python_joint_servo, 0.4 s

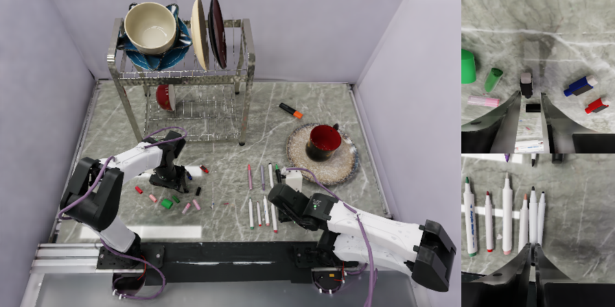R joints 56 53 28 -42 24 47, 138 -174 58, 56 10 -82, 12 -99 -4, 8. L joints -25 93 52 -50 -1 -99, 231 168 28, 1 1 -100, 97 -25 1, 25. Camera -172 20 956, 50 -3 -87, -1 -100 2
right.servo_j([0.985, 0.926, 0.491, -0.725, 0.423, 0.812])
right.gripper.move(0.008)
left.servo_j([-0.430, 1.625, 0.915, -0.865, -0.024, -1.735])
left.gripper.move(0.025)

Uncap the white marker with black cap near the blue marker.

right.servo_j([1.013, 0.851, 0.290, -0.648, 0.559, 0.918])
right.gripper.move(0.000)
left.servo_j([-0.467, 1.641, 1.090, -0.987, -0.318, -1.632])
left.gripper.move(0.045)
